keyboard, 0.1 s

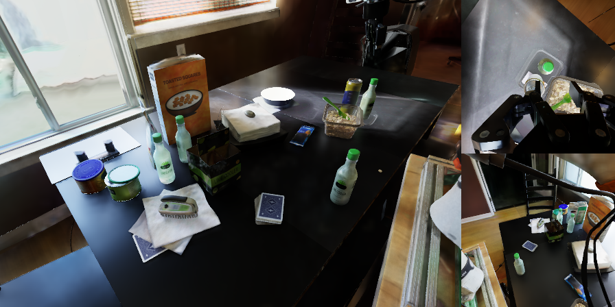R 513 243 931, 26 96 -4, -13 0 -99, 44. Camera 517, -2 59 80, 100 4 0

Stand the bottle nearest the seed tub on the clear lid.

esc
